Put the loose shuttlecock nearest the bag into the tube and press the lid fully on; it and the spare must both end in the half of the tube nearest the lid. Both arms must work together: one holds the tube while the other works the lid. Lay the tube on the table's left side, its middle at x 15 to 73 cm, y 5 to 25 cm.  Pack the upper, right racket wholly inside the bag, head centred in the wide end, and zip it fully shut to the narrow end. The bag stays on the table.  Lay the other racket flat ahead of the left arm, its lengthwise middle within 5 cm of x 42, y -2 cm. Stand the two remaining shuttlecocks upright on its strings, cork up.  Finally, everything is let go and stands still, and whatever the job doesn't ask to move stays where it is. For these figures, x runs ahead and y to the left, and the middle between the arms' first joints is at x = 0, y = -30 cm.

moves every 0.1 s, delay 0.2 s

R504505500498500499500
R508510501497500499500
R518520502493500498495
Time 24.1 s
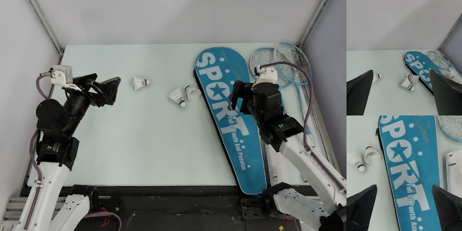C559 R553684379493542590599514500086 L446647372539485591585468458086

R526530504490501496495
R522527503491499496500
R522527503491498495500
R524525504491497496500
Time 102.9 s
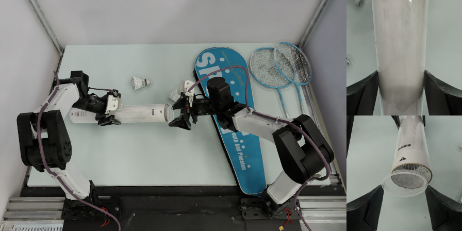C559 R492699368404525509510503599064 L446712378576564508492521403063

R498506509
R498506509
R499505508
R499501506
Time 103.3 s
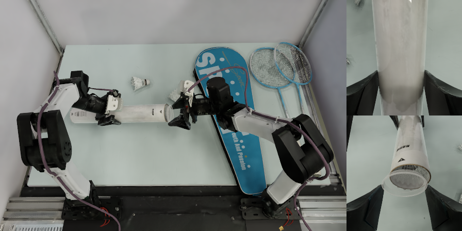C559 R491699369404526510511502599064 L446712378576564508492521403063

R499496504
R499495503
R499496501
hold
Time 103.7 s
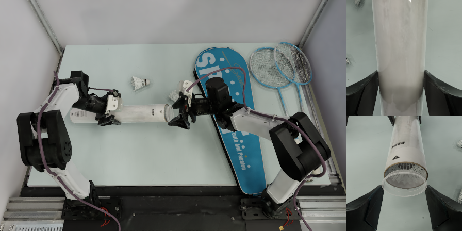C559 R491701370404526512513502599064 L446712378576564508492521403063

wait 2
R498500500
R496501501
R494501501
R493503501
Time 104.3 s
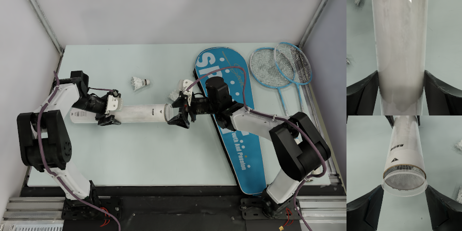C559 R491700371404526512513502599064 L446712378576564508492521403063

R490504500 L505498498500501498490
R488503499500499500490 L509495497500501496490
R488502498 L513492496500502493490
R488501496501497501490 L518489494499503491490
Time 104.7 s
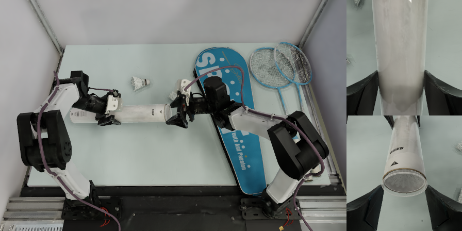C559 R489700371404526512513502599064 L445713378576564508492521403063

R490500495501496501490 L521486493499503488490
R489500493501496501490 L525483491499504486490
R488500492501495502490 L529481490499505484490
R487500490501494502490 L533478488499506482490
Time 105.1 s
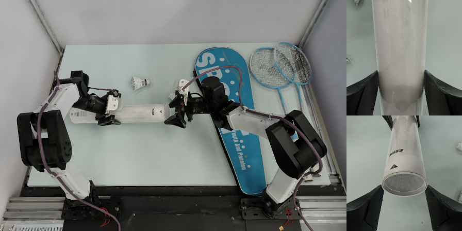C559 R488701371404527512514503599064 L445713378576565508492521402063

R487500490501494502490 L533478488499505482490
R487500490502494502490 L533478488499505482490
R487500490502494502490 L533478488499505482490
R487500490502494502490 L533478488499506482490
R489500492501495501490 L527482490499505485490
R491500493501496501490 L522486492500504488490
R491500493501496501490 L522486493500504488490
R492500495501497501490 L518489494500503491490
R494500495501497501490 L514491495500502492490
R495500496 L511493496500502494490
R495500496 L511493496500502494490
R496500497 L508495497501502496490
R498500497500498501490 L506496498501501497490
R499500498 L503498499501501498490
R500500498500499500490 L501500499501500499490
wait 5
R500500498500499500519
R500500498500499500519
R500500499501499501516
L501497500
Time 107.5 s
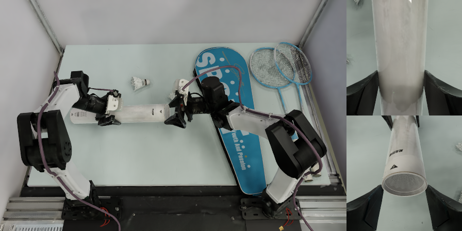C559 R488701372404527513514503599073 L445713378576564508493521402063

L500497500
L500496500
R501502499 L500497500
R506502497 L500497500
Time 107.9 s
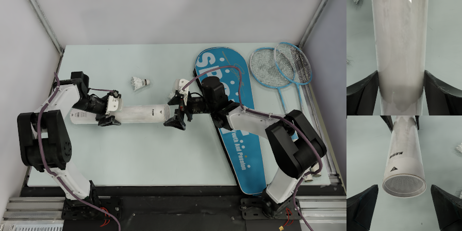C559 R488700372404526512513502599082 L446713378576564508493521403063

R511502495
R522501492
R532497490
R542494500500504498500
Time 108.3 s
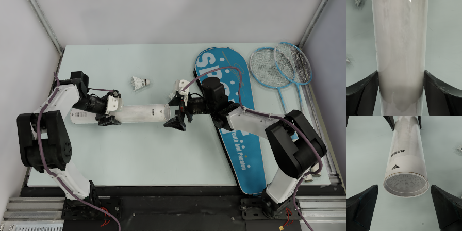C559 R488701370404526511512503599082 L446713378576564508493522403063

R546496508498506497500 L499500500
R534503507497505496500
R532513512494507494500 L495499501499497501490
R530516516492509493500 L491499502498494501490
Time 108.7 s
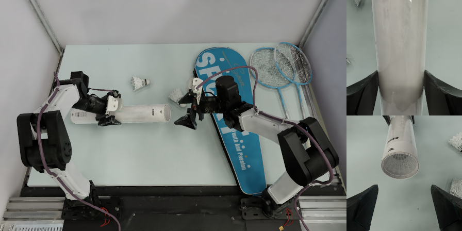C559 R499698372404525516517501599082 L446713378576564508492522403063

R534516524491512492500 L488499503497492501490
R528512522493510494500 L489500503498492501490
R529511525493512493500 L484502504496489501490
R532514526492513492500 L480502504496486501490
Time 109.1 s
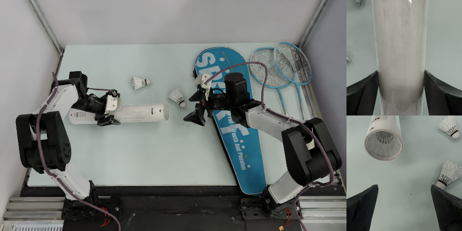C559 R507700377407529522525505597082 L445712378576564510495521402063

R538515531491516490500 L475504504495482501490
R544515534491518490500 L472504503494480502490
R546516530490518489500 L472505503494480502490
R546517526489518490500 L472505504494480503490
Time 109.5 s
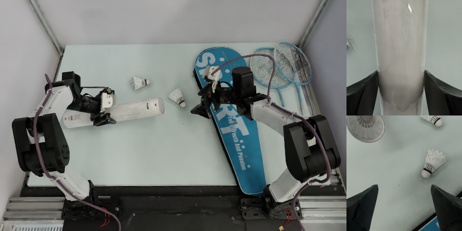C559 R515701385411534531536508593082 L440711378575564517506519402063

R548517524489518489492 L471507503493480503490
R549517522488518490492 L469508503493479504490
R550517520488517490494 L469508502493479504490
R552517517488517490470 L468509502493478505490
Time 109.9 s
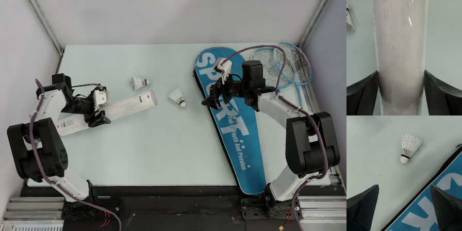C559 R527703394420543542551512585077 L433710379573563526523514404063

R553517514487517490470 L468508502493478505490
R553517512487517490478 L467508503493478505490
R553517509487517490490 L466509504493478505490
R554517506487517490492 L466509503493478505490
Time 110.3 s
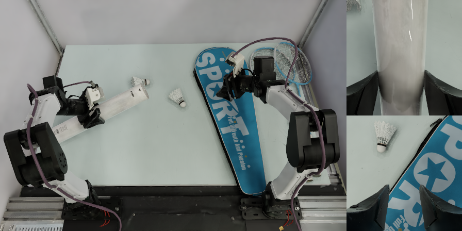C559 R540705401430551550564514575045 L427710378567565535540509409063

R555517503486517490494 L466509503493478505490
R541514500489512492500 L473508502494483504490
R541514498488512492500 L473508503495483504490
R543515495488512493500 L471509502495482505490
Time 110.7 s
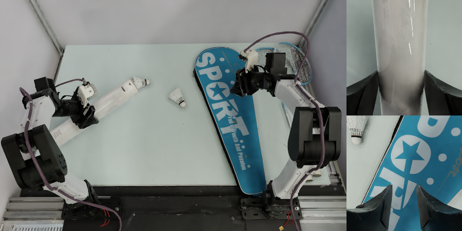C559 R554707405442560555576516563037 L420710379560567543555504416063

R551515496487514492500 L467509502494480505490
R543513496489511493500 L471508502495483505490
R543514493488511493500 L470508501495483505490
R542514490487511493500 L468509501495482505490
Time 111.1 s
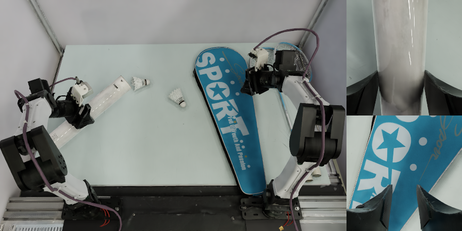C559 R566709406451566557583517553037 L414710378555569547565500424063

R549514488486513493500 L463510500495479506490
R541512489488511494500 L468510500496483506490
R542513486487511494500 L468511499496482506490
R541514483486511494500 L466511499495482505490
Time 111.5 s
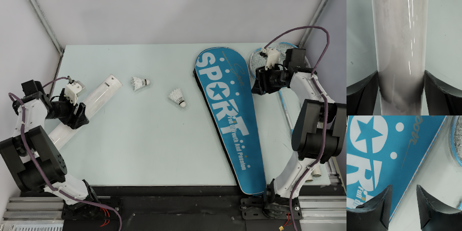C559 R577711406460572556589517542037 L408711378548571551575498433063

R547514482485512494500 L461512498495479505490
R539513483487510495500 L467510499496483505490
R540513480487511495500 L467511499495482505490
R539513476486510495500 L466513498494482505490
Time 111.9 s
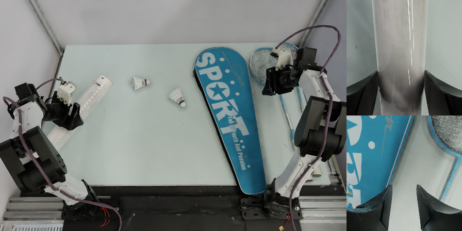C559 R588713405468578554594516531037 L402712377541573554583496444063

R544514474485512495500 L461515496494479505490
R536511479487509495500 L466514498495482505490
R537513475486510496500 L465515498494482505490
R536513472485510496500 L465516497493482505490
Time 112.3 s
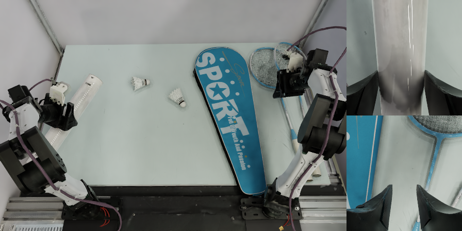C559 R599716402476583551597516520037 L395713375533575557589495456063

R542513468483511496500 L460518496493479504490
R534511472486509497500 L465517497494482504490
R535511470485509497500 L464516498494481505490
R533512467484509497500 L463516499494481505490
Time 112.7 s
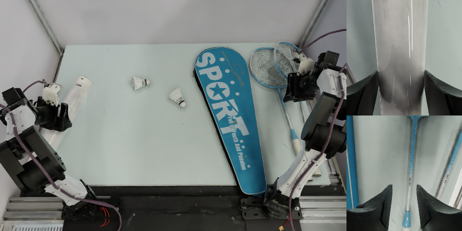C559 R609718398483587545599514509037 L389715374525578558594493468063

R534512467484509497500 L461516498493480505490
R533511469484509498500 L460520500494480505490
R529509473485508498500 L462520503495482505490
R518505483488505499500 L468522507497486506490
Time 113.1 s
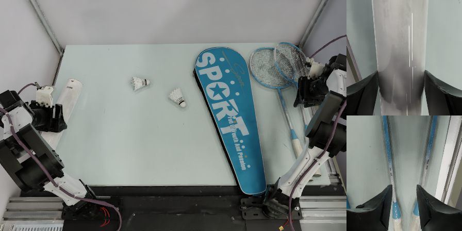C559 R619720393489591539599513499037 L383718372518580557598492480063

R509503489490502499500 L474524509498489506490
R503503489492501500500 L478520508498492506490
R502503488492501500500 L482521505498493506490
R500504486493501500500 L485523502498494505490
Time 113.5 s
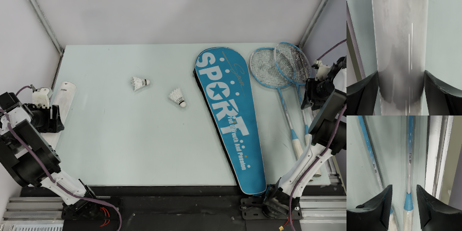C559 R625721392492593535599511494037 L379722373513582556599492489063

R501503487493501500500 L486524501498494505490
R501503487493501500500 L486522500497494505490
R501503487493501500500 L487520499497494505490
R500503489494501501500 L489518498498494505490
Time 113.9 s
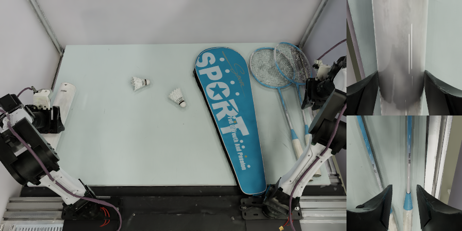C559 R625721391492594534599511493037 L378725374512582557599492490063

R501502492496501501500 L490519496498494505490
R501501496 L491518495497494504490
R500500498 L489514497498495505490
L487510499498495505490
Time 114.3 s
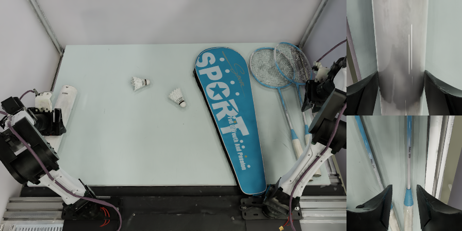C559 R625722389492595529599511492037 L379728373512582556599492490063

L488510500498495505490
L488509500498495505490
L488509500498495505490
L487509499498495505490
L489509499499495505490
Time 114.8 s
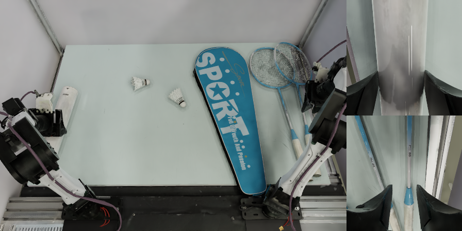C559 R625722389492596528599511492037 L379729372512582556599492491063

L492508500499497503490
L495506500
L498506499
L500506498
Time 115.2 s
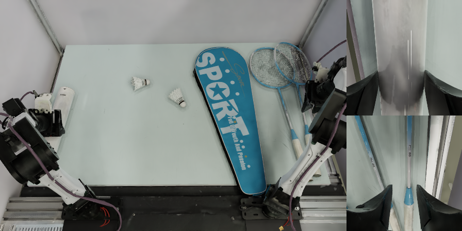C559 R625722389492596528599511492037 L376729373507582556600496494063

L501506498
L501506497
L502506497
L502506497
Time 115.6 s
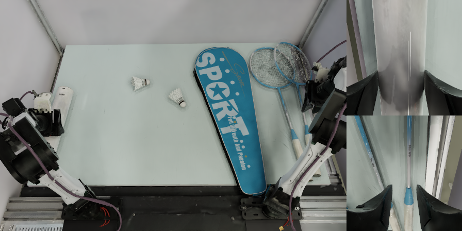C559 R625722388492596528599511492037 L376729373505582557600497495063

L503506497
L502506497
L502506497
L502506497
L503506497
R501503501 L503506497498501499523
R502506503 L503506497498501499523
R504513505 L502505497498501499520
R506521507 L501498499
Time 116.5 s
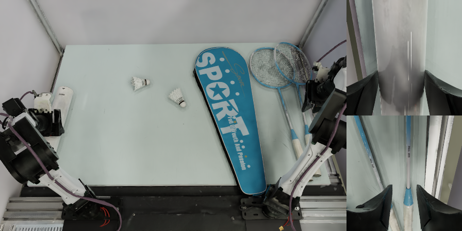C559 R625722389492595529599511492037 L376730373506583556600496495074

R505527506 L501488499
R504530505 L504483496
R501527503 L507471491
R500524501 L509458486
